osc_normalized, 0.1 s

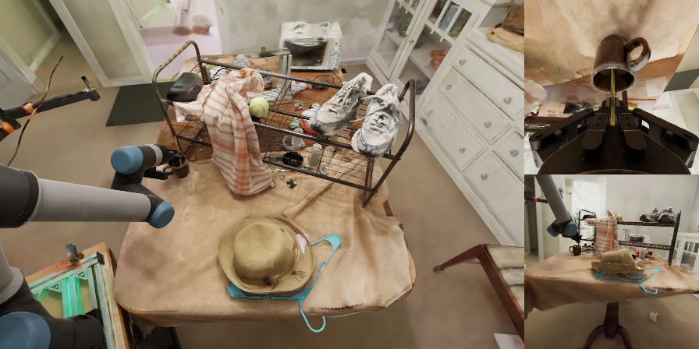R 464 458 128, 47 55 -69, -77 64 -1, 6. Camera 456 -267 849, 29 51 -81, 87 -49 -1

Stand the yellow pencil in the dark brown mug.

[0.000, 0.000, 0.000, -0.003, -0.005, 0.001, 0.44]
